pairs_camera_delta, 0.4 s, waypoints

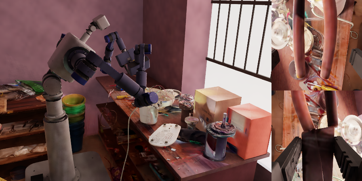R 29 -112 1831, 8 53 84, 89 -42 18, 33. L -21 -155 1919, 43 89 16, -84 46 -29, 76. Camera 849, 0 -94 -34

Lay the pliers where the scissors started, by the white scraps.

R: position x=+51 y=+22 z=-78 rotation rx=+6.2 ry=+7.6 rz=+9.5 grip=-33 | L: position x=-33 y=+7 z=+69 rotation rx=-8.2 ry=-21.1 rz=-5.2 grip=+1
